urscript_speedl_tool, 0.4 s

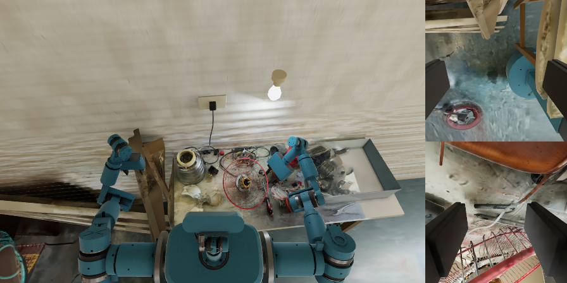R 309 1380 673, -52 81 -27, 46 0 -89, 46. L -421 1192 620, 2 100 1, 100 -2 -1, 72. Camera 1405, -1 83 56, 100 1 0

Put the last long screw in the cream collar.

speedl(in_tool([-0.017, 0.002, 0.035, 0.08, -0.01, 0.08]), a=5) # right
rq_move(94) # right
speedl(in_tool([0.000, 0.000, 0.000, 0.00, 0.00, 0.00]), a=5) # left
rq_move(0) # left
